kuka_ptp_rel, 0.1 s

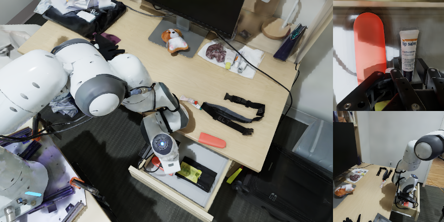R joints -9 70 -8 -100 99 168 -35, 470 -207 -186, 19 5 -98, 94 28 20, 31. Camera 231 -433 931, 30 34 -89, 74 -67 0

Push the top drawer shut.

PTP_REL {A1 -0.20, A2 -3.62, A3 -0.74, A4 -3.48, A5 -1.30, A6 -0.58, A7 0.39}
GRIP(0.3)
